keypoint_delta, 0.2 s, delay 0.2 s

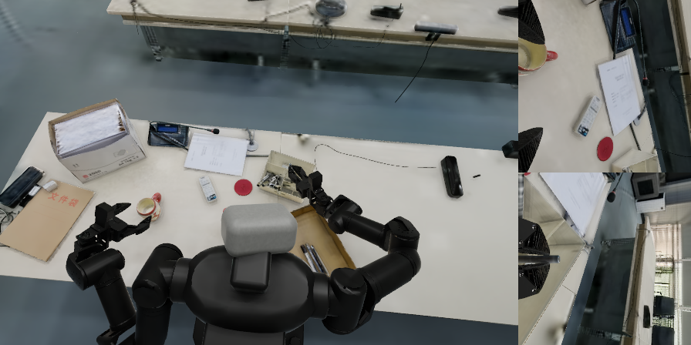R 170 1161 641, -41 32 85, 90 0 44, 9. L -424 1067 402, 37 58 72, 88 4 -48, 92. Camera 1304, 2 88 47, 100 -2 0

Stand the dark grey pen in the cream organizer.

R501522495508501504493501496
